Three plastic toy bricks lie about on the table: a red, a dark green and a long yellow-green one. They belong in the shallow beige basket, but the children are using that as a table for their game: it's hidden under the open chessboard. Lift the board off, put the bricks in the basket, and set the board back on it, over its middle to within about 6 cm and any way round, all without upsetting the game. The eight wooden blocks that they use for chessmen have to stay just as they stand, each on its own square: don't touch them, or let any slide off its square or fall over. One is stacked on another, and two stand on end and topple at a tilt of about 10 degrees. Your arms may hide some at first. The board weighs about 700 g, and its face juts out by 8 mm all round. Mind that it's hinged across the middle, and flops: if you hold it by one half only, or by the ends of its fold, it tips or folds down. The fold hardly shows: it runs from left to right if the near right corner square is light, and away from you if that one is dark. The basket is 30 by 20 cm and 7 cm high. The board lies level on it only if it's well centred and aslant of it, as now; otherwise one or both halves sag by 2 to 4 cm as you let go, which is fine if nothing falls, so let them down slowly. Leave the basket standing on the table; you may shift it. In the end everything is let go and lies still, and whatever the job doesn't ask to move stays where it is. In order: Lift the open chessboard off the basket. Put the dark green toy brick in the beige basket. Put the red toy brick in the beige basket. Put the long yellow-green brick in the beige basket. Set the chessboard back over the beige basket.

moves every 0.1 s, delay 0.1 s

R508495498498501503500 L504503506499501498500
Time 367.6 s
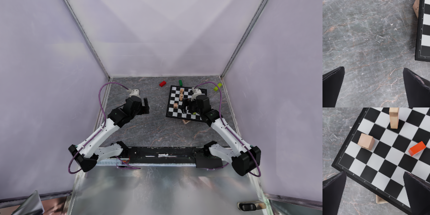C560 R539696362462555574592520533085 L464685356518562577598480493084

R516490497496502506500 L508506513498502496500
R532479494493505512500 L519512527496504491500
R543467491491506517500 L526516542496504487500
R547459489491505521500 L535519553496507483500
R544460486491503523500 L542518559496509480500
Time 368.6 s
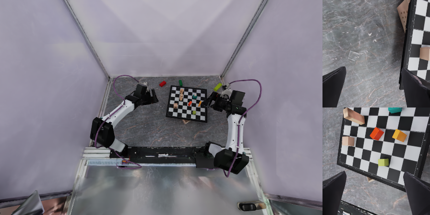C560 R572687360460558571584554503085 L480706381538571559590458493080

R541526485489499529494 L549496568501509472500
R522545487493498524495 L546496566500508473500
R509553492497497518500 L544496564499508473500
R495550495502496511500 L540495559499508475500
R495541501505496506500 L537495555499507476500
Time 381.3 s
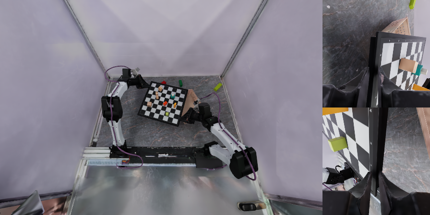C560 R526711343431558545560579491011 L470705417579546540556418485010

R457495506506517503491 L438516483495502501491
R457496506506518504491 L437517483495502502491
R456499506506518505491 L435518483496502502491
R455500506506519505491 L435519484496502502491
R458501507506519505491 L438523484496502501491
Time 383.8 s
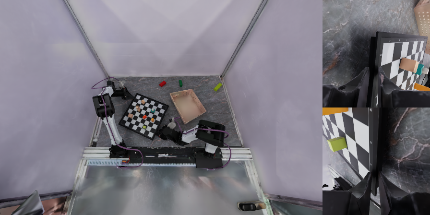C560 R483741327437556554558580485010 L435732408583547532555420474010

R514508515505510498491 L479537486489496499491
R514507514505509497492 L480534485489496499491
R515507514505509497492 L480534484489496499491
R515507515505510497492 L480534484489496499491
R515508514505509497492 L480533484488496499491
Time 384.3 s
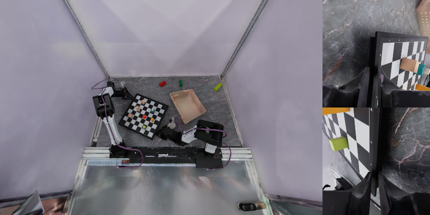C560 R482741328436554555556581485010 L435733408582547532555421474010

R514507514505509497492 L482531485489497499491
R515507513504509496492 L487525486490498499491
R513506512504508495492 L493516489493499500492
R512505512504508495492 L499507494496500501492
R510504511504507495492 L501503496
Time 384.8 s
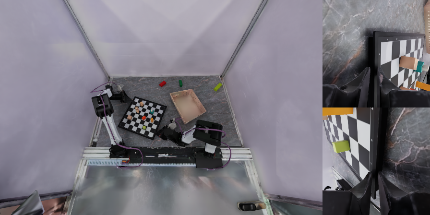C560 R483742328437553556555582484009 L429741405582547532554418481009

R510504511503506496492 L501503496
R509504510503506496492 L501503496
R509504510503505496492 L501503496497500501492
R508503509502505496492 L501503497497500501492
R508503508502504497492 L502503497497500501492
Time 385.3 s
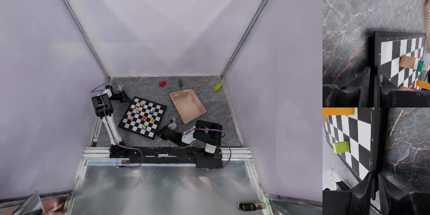C560 R484742328438553558555582484010 L429741405582547532554418481009

R507503508502504497492 L501503497497500501492
R507502508502504498492 L502503497497500501492
R507503508502504497492 L502502497
R507503508501503497492 L502502497
R507503507501503497492 L501502497
R506503508501503497492 L501502497
R506502508501503498492 L500501497
R506502508501503498492 L500501497
R506502508501503498492 L500501497
R506502508501503498492 L501501497
R506502507501503498492 L501501497
R506502508501503498492 L500501497
R506502508501503498492 L500501497
R506502508501503498492 L500501497
R503502504501503498514 L500501498498500500514
R500501500501503498512 L500501500498500500513
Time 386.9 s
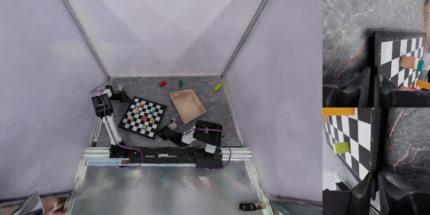C560 R484742329439552559555582485010 L429741405582547532555418481009

R500501501501503498517 L501500500498500499517
R492498493498498501506 L501496508505500498507
R493498483495493502505 L494495517510500499505
R497498478494491503500 L486496521511501500500
R502495473493490503500 L481492524512501500500
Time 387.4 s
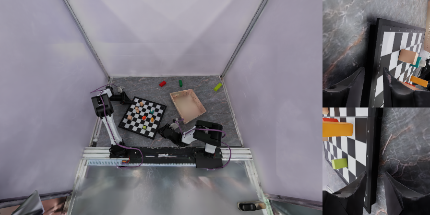C560 R489742334450551570558580484025 L429742401581552526556417493025

R507494470493489503500 L478489529515501500500
R506478469493488502500 L481472534520500502507
R502463471494488501500 L485457539524500505507
R498445481495487500505 L504455554529500509517
R496436491496487499505 L520454567534501512512
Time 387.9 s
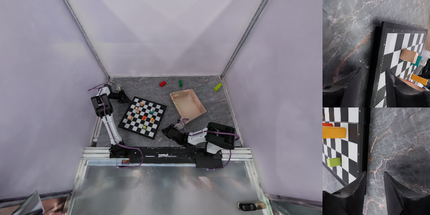C560 R499737332455553571564575484027 L425740404579556525559420493033

R494433510497486495507 L541456580539500515522
R496431525497486492500 L558459590543501517514
R499439536496484490507 L567464591545500517524
R499445540496481490500 L568466591545499517515
R499458546497479491507 L571465586546498516515
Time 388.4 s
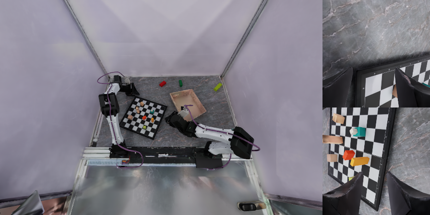C560 R508713349467556576575564485036 L443737420566566535575438475065

R497469551498477492500 L575461585547499516506
R494480557499476493506 L578459581547499515500
R490482562501476495500 L580459578547499515500
R486479567503476498506 L580462574546498513500
R484475572506476499500 L580466567544498512500
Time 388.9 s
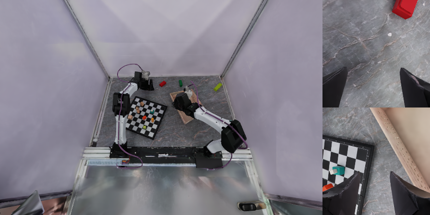C560 R523710377483566573590541485045 L474736436550567554586471457075

R485473577508477500500 L564466558539499509500
R486472580509478500500 L550462552535500505500
R486472582510478500500 L529457545530500500500
R487473583511479499500 L513454542526500496500
R487476584511479499500 L507454538523501494500
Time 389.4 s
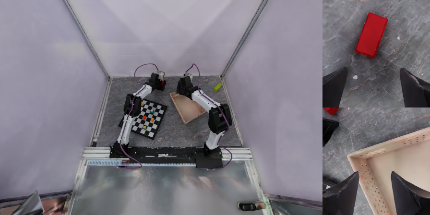C560 R533711405490568573597524491048 L495739442540564566588495453075

R488479585511479499500 L510455535522503492500
R487493583511480498500 L512456534521504491500
R487505579511480498500 L513458533521504491500
R484523568511481498500 L512459531520504491500
R481533560511481498500 L511465527518503492500
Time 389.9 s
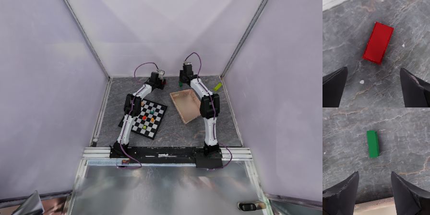C560 R545716440499565576600503500048 L494736446537560571589499454075

R475525546512482501500 L510472521514503493500
R471508541515484504500 L509477517512502494500
R466483533516486509500 L508482513510501495500
R465471527516487512500 L506485510508500496500
R464471523513488514500 L504489507506500498500
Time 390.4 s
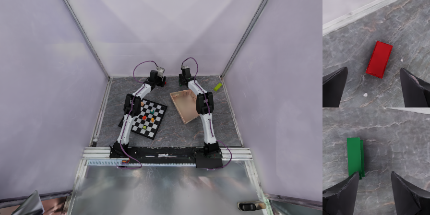C560 R549735449503567575599489507048 L496730451542551575587499451075

R463471520512488514500 L502493504504500499500
R463472519512488515500 L501497501
R463472519512488515500
R464473518511489515500 L500502498
R466477514509489514500 L500504497
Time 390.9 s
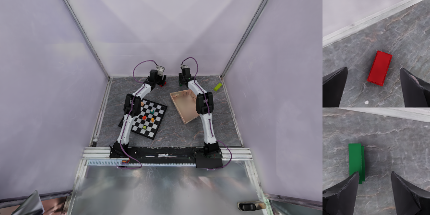C560 R548732451501563577599489508048 L496727453543545578587500451075

R470484509506490512500 L499504497
R475493503503491509500 L500504497
R481499500500492507500 L500502498
R485501498499493505500
R489502497499495503500
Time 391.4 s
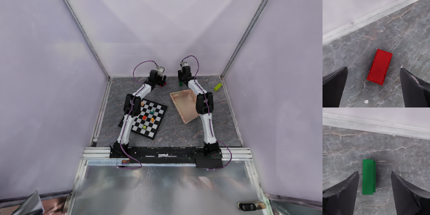C560 R544727455492557582599497512048 L496728452543546577587500451075

R493502498499497501500
R496502498
R499502498
R501503498
R502503499
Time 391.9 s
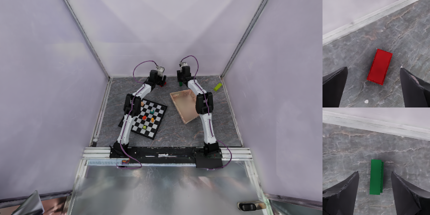C560 R541727455487556582599500516048 L496728452543546577587500451075

R503503499
R503502499
R502502499 L501498500
R502502499 L501498500
R502502499 L501498500
R502502499 L500497501
R502502499 L500498501
R502510499 L505503505500498499500
R503518499499503500500 L510509508
R504533498499504500500 L512523511500496499500
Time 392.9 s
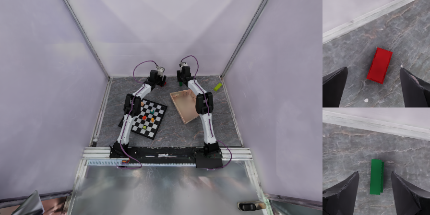C560 R541727455487557581599500516048 L496728453543547577587500451075

R504548498499505500500 L512542510499496500500
R503547499500504500500 L508550504497496500500
R502538501501503500500 L505545502498497499500
R500517503503502501500 L502523504500497498500
R499500505505502501500 L502505506503497497500
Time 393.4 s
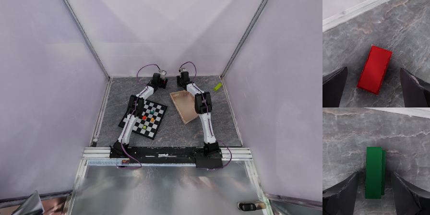C560 R542743453490560579599499513048 L499741454541550577588501453075

R500499503503501501500 L502501506503497497500
L501503504502498497500
L501504503501498497500
L501505503500498497500
L500507501
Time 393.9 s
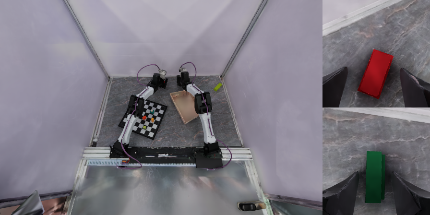C560 R542742454490558581599499513048 L499740455540547578589501454075

L500508500
L499507500
L499505500
L499503500
hold
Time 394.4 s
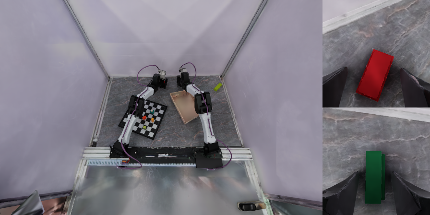C560 R542743454490557581599500512048 L500741455540547579589499455075

hold
hold
hold
R499499499500500499460 L500499500500500501460
R499499500500500500460 L500498500500500501460
R499499499500500500465 L500499500500500500460
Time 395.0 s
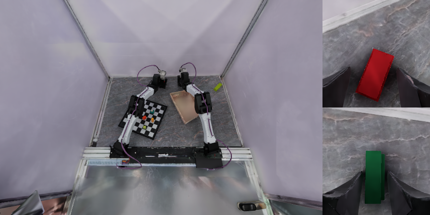C560 R542743454490557581599499512030 L500742455540547579589499455051

R499499500500500500479 L500499500500500500463
R500499500500500500478 L500499500500500500467
R500499500500500500478 L500499500500501500470
R500490500 L500499500500501500470
R500481500 L500499500500501500470
R500457498500498500490 L501493498
R500434496500495500490 L500486496
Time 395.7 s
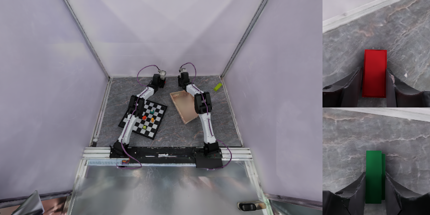C560 R542743454490557581599499512023 L500742455540547579589499455031

R500410488500490500490 L499475494
R498388483503486501490 L498463491500501501490
R497391466506483501490 L497448488500502501490
R498405452506482501490 L497434487500503501490
R500439435504482501490 L501421486502505500490
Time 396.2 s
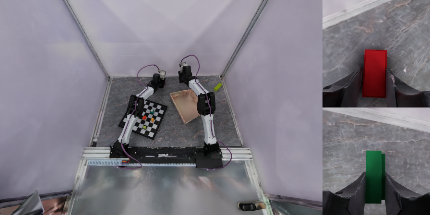C560 R540724449484560578598500520023 L499741454539549577589499455031

R500467430502482501490 L504416484503507500490
R498486426502481501490 L510421481502508500490
R496488426504480501490 L515426478502509500490
R494482426506480502490 L521435474502509500490
R492474427509479503490 L525442469501509500490
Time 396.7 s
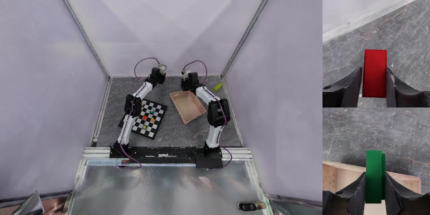C560 R541715415469564570592502539023 L500721449542551575587499451031

R491485442510480503490 L526449469502508500490
R490503455509481503490 L525453470502507500490
R490534477507482502490 L523458473503506499490
R490558490505482502490 L520464474503505500490
R491561501505485502490 L516470477503504500490
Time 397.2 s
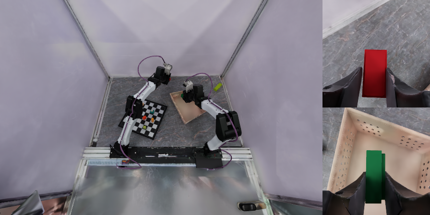C560 R541720393456561566584502555023 L511713439548552570583499444031

R493558507506488502490 L514475479502503500490
R496537511507492502490 L510476482502503500490
R497518513509495503490 L507476485
R497501514509496503490 L503475488
R498495511508496503490 L501473491503500499490
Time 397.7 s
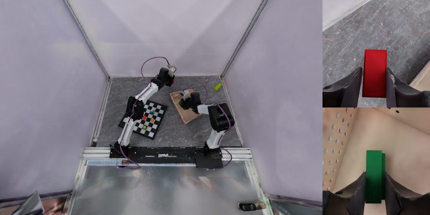C560 R539741392450561561579502562023 L518712433551553567580499440031

R499496507505496502490 L499472493503500499490
R500498504503497501490 L498473494503500499490
R501501502501497501490 L497473495503500498490
R501502501501497501490 L497472495503500498490
R501502501 L497472495503500498490
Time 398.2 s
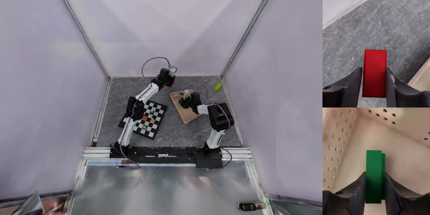C560 R538740394449557564578500563023 L518713432551554567580499440031

L497472495503500498490
L498473496503500498490
L499480498503500499490
L499492499
L500504499
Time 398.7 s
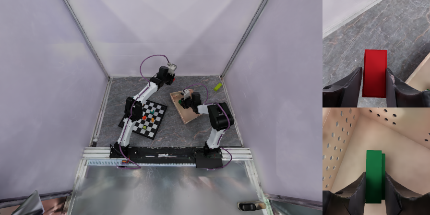C560 R539740394447556563576500565023 L518704431552550569580500440031

L500511500
L500510500
L501509500
L501509500
L501509500
L500509501
L500508501
L500507501
L500507501
R500500499500501500518 L500507501
R500499499500501500518 L500507501
